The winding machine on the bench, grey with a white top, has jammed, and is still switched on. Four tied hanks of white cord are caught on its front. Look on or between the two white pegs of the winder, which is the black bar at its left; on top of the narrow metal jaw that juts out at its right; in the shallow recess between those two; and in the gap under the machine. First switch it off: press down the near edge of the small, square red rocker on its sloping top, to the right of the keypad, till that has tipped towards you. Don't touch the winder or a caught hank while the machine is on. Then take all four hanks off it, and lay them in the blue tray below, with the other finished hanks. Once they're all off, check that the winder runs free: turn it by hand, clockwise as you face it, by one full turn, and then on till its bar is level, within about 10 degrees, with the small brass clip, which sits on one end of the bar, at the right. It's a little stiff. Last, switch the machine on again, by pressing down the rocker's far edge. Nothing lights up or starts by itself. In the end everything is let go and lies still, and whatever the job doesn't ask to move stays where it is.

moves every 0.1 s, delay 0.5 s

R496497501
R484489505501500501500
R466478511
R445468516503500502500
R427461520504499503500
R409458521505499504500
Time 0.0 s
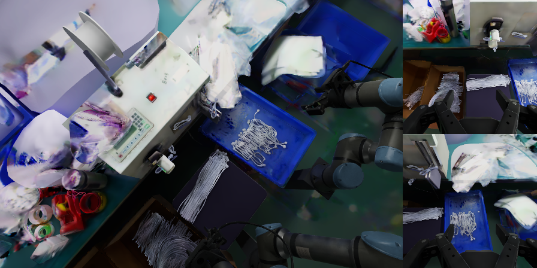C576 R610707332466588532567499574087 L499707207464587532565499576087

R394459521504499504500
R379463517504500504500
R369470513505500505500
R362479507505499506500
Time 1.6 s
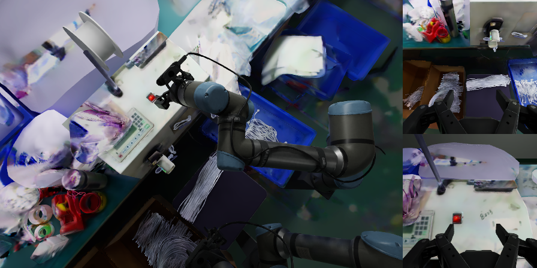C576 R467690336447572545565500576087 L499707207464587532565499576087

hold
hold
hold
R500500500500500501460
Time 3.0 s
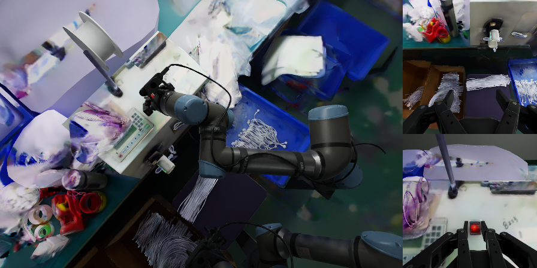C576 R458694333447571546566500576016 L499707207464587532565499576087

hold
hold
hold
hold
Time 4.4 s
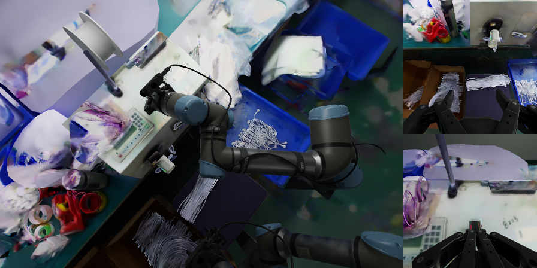C576 R459695333447571546566500576000 L499707207464587532565499576087

R500502501
R501502501
R501501501
R501502500
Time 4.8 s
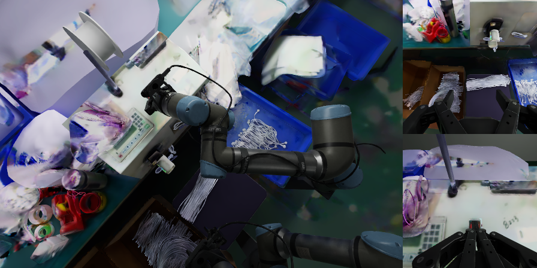C576 R459695333446570546565500576000 L499707207464587532565499576087

R500501500
R500502500
R500501501
R500502501
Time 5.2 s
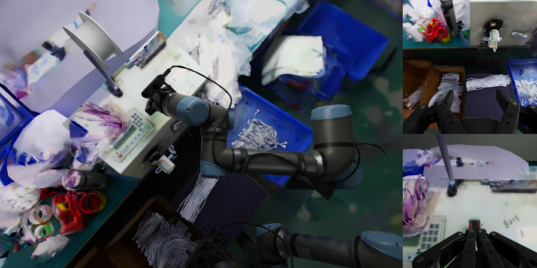C576 R459696333446570546565500576000 L499707207464587532565499576087

R500502500
R500502500
R500502500
R500502501
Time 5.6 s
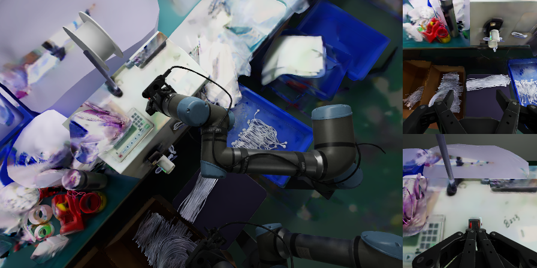C576 R459697333446570546565500576000 L499707207464587532565499576087

R500503501
R500503500
R500500500
hold
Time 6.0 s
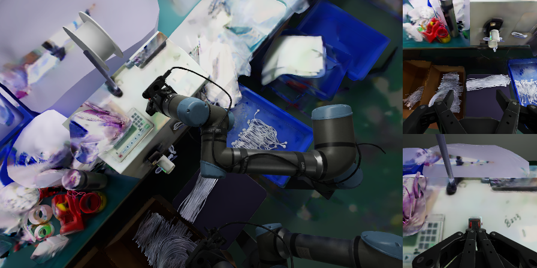C576 R459698333446570546565500576000 L499707207464587532565499576087

hold
hold
R503488497
R507476494
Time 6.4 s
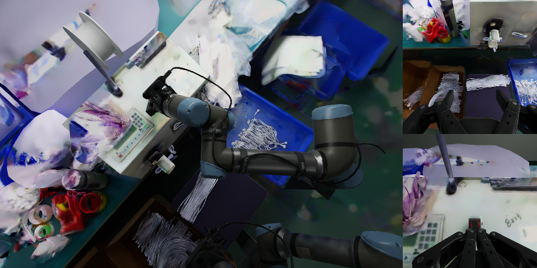C576 R459699333445570546565500576000 L499707207464587532565499576087

R520464483500500500540
R531461475500500501540
R525474479500500501540
R512488491500500501530
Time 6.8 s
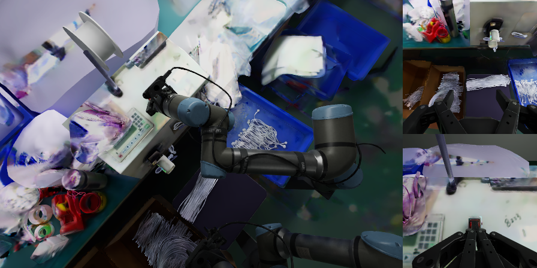C576 R459698333446570546565500576000 L499707207464587532565499576087

R500499500500500500518
R500500500500500500507
hold
hold
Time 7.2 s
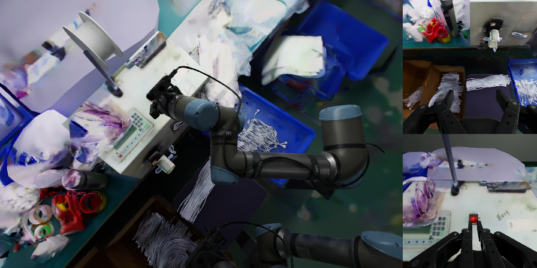C576 R467686326445570546565500576025 L499707207464587532565499576087

hold
hold
R503501501500499499500
R510504505501495498500
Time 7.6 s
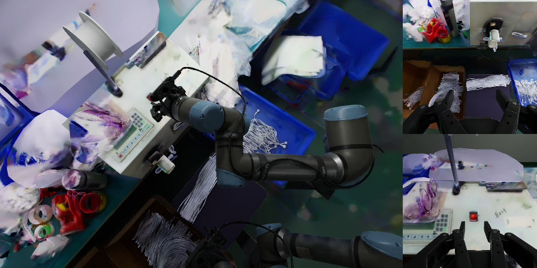C576 R467686326445570546565500576044 L499707207464587532565499576087

R521510510502490496500
R532516514503484495500
R542520515504481494500
R551524515505477495500
R558526513506476496500
R562529510507474497500
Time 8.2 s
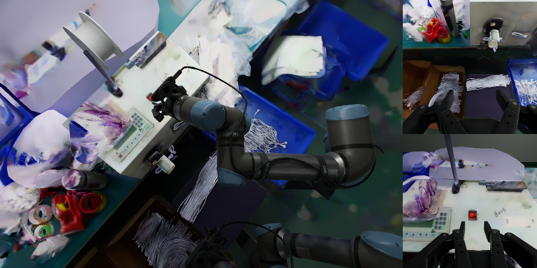C576 R470687328445571544561498579044 L499707207464587532565499576087

R562528505508475498500
R559527502508477499500
R553524499507481500500
R542519498506485500500
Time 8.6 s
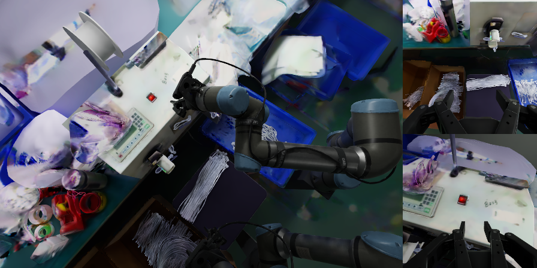C576 R488696333439572532537490592044 L499707207464587532565499576087

R527512498504490500500
R512505499502495500500
R503502500
hold
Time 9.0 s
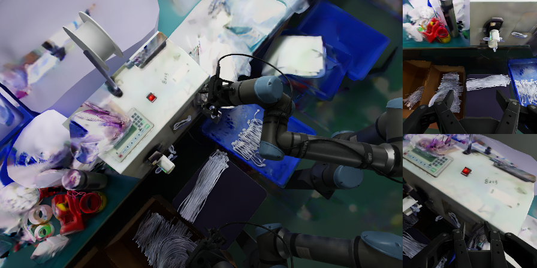C576 R507705333433571522512481598044 L499707207464587532565499576087

hold
hold
hold
R500503501501498499500
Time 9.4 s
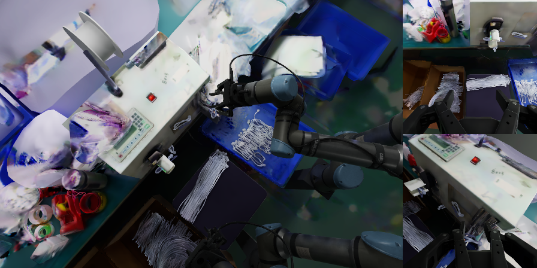C576 R516709333431570517500477597044 L499707207464587532565499576087

R500505502503495497500
R501509504504491495500
R501511505506488494500
R502513506506486494500
R502515506507484493500
R502516507507482493500
R503517508508480493500
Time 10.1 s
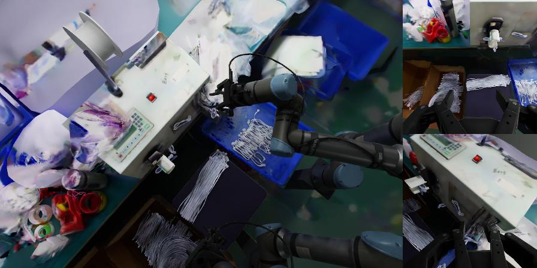C576 R516710333432572516496475597044 L499707207464587532565499576087

R504517509508478493500
R505517509508477494500
R505518509507476494500
R506517509506476495500
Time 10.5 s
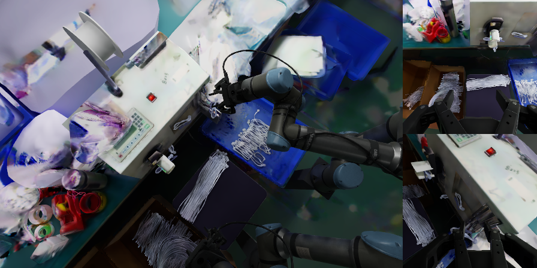C576 R517715335436576510477469592044 L499707207464587532565499576087

R507516509505476496500
R507515509505477497500
R507514508505477498500
R507513508504478499500
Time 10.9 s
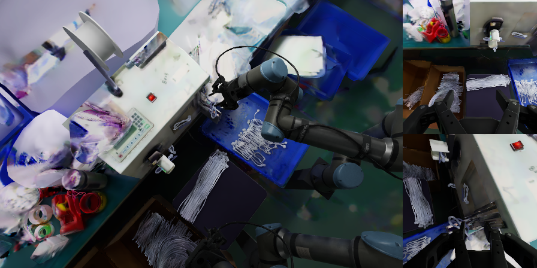C576 R519721338441581500450463578044 L499707207464587532565499576087

R507511508503480500500
R507510508502482501500
R506508506502484501500
R505507505501486501500
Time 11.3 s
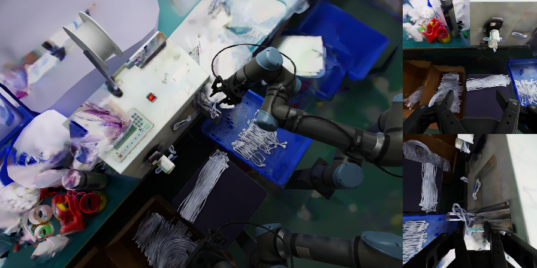C576 R521727341447584489428462558044 L499707207464587532565499576087

R503505504501489501500
R502504504501492501500
R502503503501495501500
R501501501
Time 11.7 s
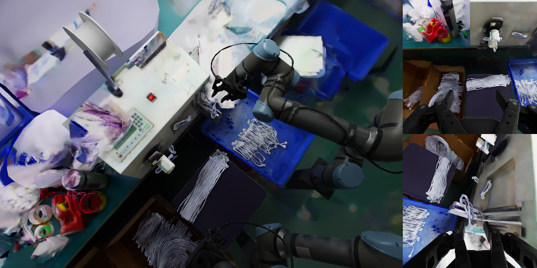C576 R524731344451584478415459534044 L499707207464587532565499576087

hold
hold
hold
hold
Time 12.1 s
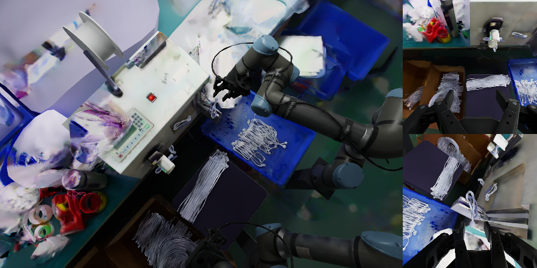C576 R525733345453584474412458524044 L499707207464587532565499576087

R497506498
R495511496
R493515494
R493515494
R493515495
R493515495499500499500
R494513495
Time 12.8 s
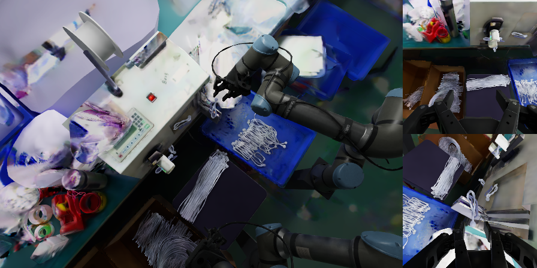C576 R525734345453584474412458523044 L499707207464587532565499576087

R496508497500500499460
R499503499500500500460
R500501501500500500460
R500501500500500500473
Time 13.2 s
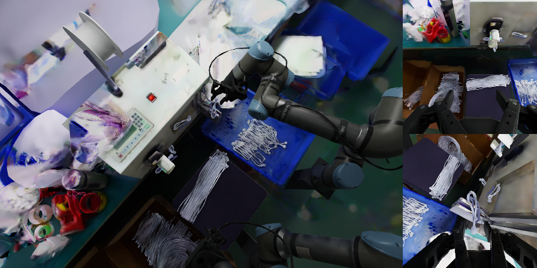C576 R523739343453584474412458523044 L499707207464587532565499576087

R500501500500500500486
R500501500500500500486
R500500500500500500486
hold
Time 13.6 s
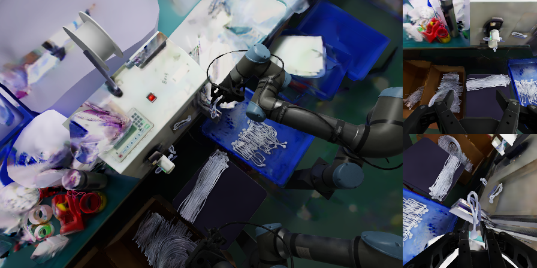C576 R521741342453584473412459523020 L499707207464587532565499576087

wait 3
R510485492
R519470484
R533458472
R538459468
R528474477
R512488490
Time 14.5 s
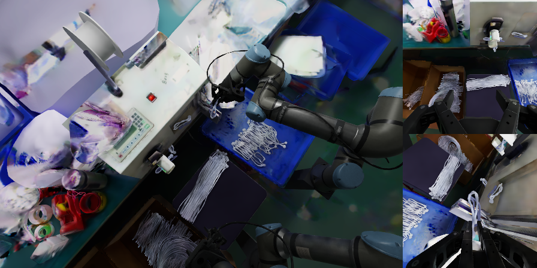C576 R522741342453584473412459523014 L499707207464587532565499576087

hold
hold
R501502500
R504508500499505499490
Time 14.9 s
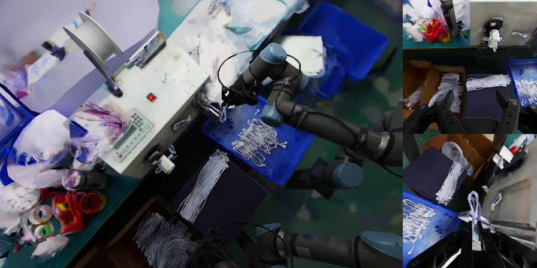C576 R534727332453584473412459523014 L499707207464587532565499576087

R510517500498510498490
R516526501497517497490
R522533500496520496490
R527538500496524496490
R532541499495526496490
R535543499495528497490
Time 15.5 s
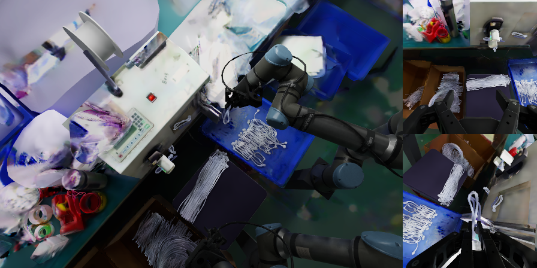C576 R535729332453584474412460526014 L499707207464587532565499576087

R538543498494529498490
R539541497494528499490
R539537497494527499490
R536533497495524500490
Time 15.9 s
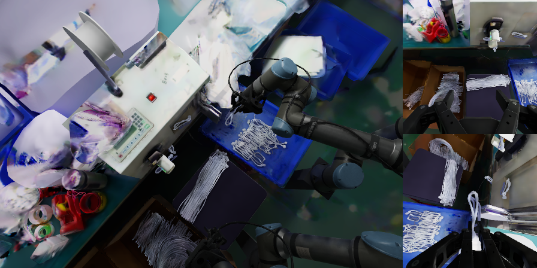C576 R544743331451586484423466554014 L499707207464587532565499576087

R531527497496520500490
R525520498497515501490
R515511499498510501490
R507505499499505501490
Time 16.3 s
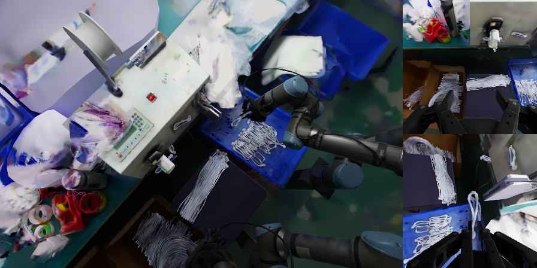C576 R556757331450586494443472577014 L499707207464587532565499576087

hold
hold
hold
hold
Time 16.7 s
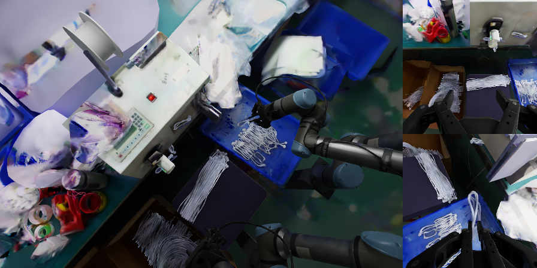C576 R567766329449586501463476590014 L499707207464587532565499576087

R499502501
R495509504499504499490
R491521508497509498490
R486533512495514497490
R483544514494518497490
R482553516493521496490
R483562516493524496490
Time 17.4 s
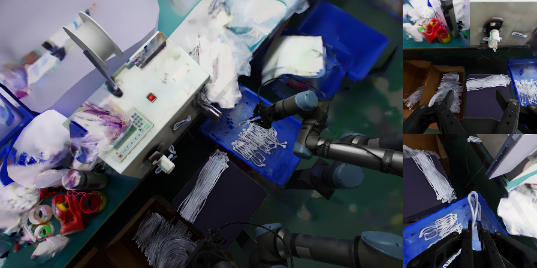C576 R568768329449586503466477591014 L499707207464587532565499576087

R486568516493526496490
R488573514493528497490
R493576513493529497490
R497576511494529498490
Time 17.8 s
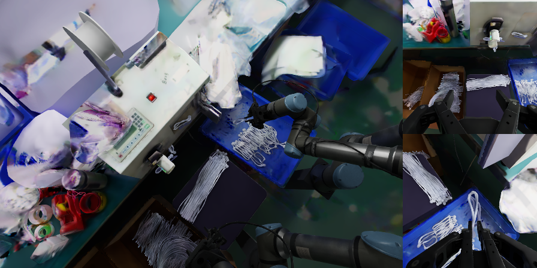C576 R563780333452588506482483597014 L499707207464587532565499576087

R503574509495528498490
R507570506496526499490
R510565504496524499490
R511556503497521500490
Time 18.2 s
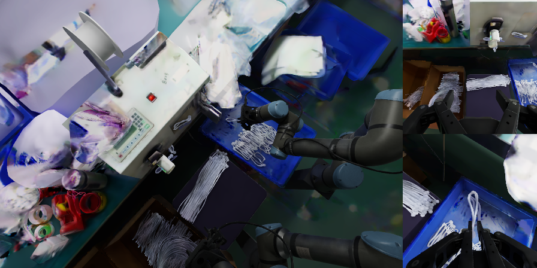C576 R558804339459590513514492599014 L499707207464587532565499576087

R511546502498518500490
R510534501499513500490
R506521500499508500490
R503510500500503500490
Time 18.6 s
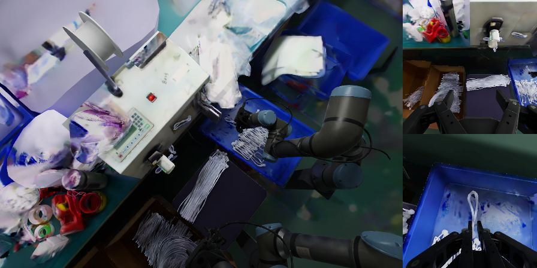C576 R559830342466592520546498589014 L499707207464587532565499576087

R500503501
hold
hold
hold
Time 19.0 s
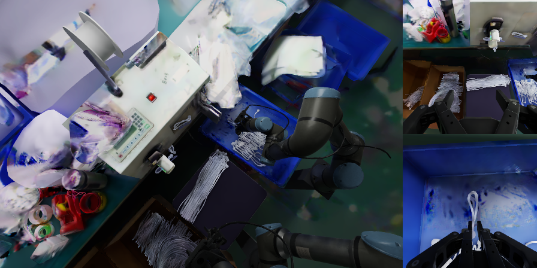C576 R563846342471593524564500577014 L499707207464587532565499576087

R501503500
R501504500
R500505500
R500505500
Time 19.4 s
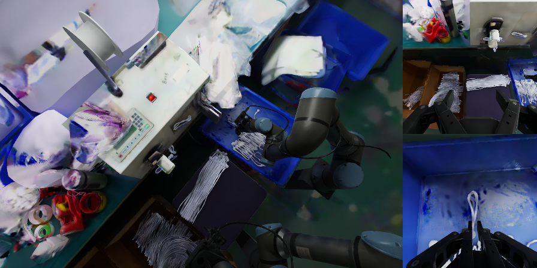C576 R563847342471593525565500576014 L499707207464587532565499576087

R500505500
R500504500499501500490
R499503501
R500503501
R500503500
R500503500
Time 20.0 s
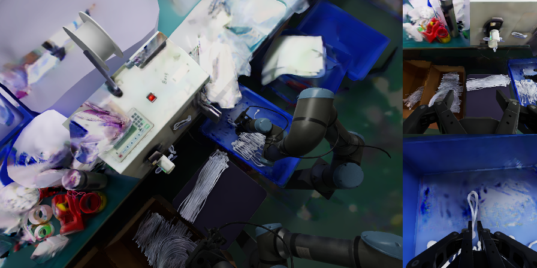C576 R564849342471593525565500576014 L499707207464587532565499576087

R500503500
R500503500
R500503500
R500503500
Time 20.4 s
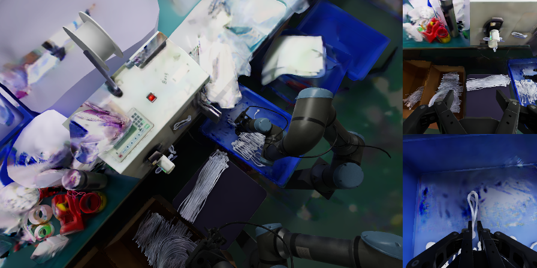C576 R564850343472593524566501575014 L499707207464587532565499576087

R499503500
R500503500
R499503500
R500502500500500499526
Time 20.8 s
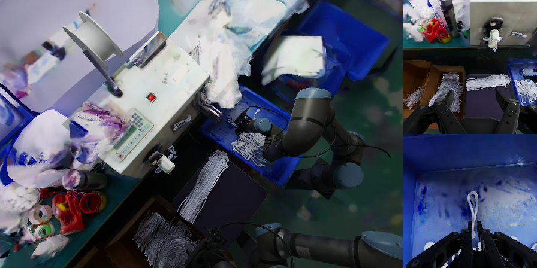C576 R564851343472593524566501575014 L499707207464587532565499576087

R500501500500500499526
R500500500500500500526
R499499500500500501515
hold
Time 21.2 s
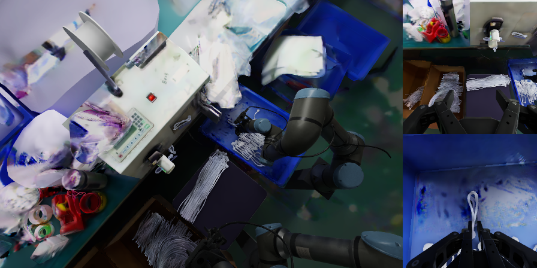C576 R564852343472593524566501575014 L499707207464587532565499576087

hold
hold
hold
hold
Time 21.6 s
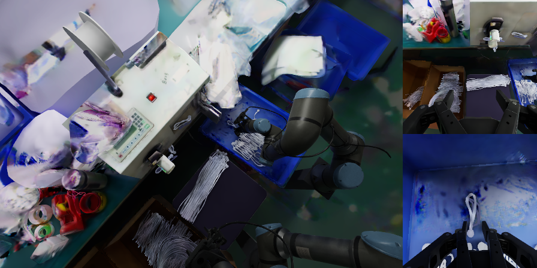C576 R564852343472593524566500575038 L499707207464587532565499576087

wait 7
R504482497
R507464493
R489451485504493499500
R468454480507487499500
R454456474510481498500
R456455473509481499500
R458454470509481499500
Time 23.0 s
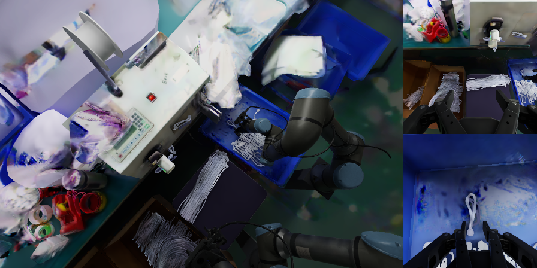C576 R565847342472593524566500575039 L499707207464587532565499576087

R461453469509482499500
R463451468510482498500
R465450467510481498500
R467448467509481499500
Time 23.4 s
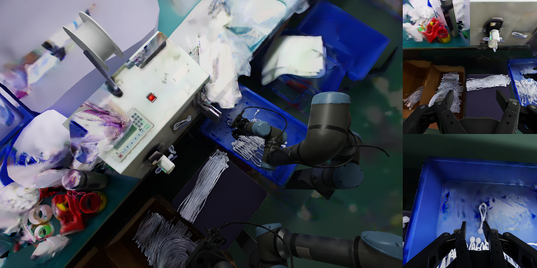C576 R553831333469591527550491586039 L499707207464587532565499576087

R470448467509481499500
R471446470509482499500
R471445471510481498500
R471442476509481499500
